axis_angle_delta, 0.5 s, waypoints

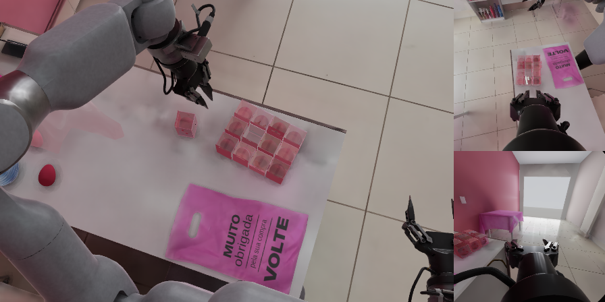R 420 -332 147, 94 23 -27, 25 -97 2, 88. L 466 195 185, -4 -34 -94, -99 14 -1, 20. Camera 104 26 1110, 28 9 -96, 32 -95 0

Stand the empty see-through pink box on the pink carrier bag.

left position: 1.2 -2.8 -1.4; rotation: 0.22 0.09 -0.97 1.8; gripper: 2.0
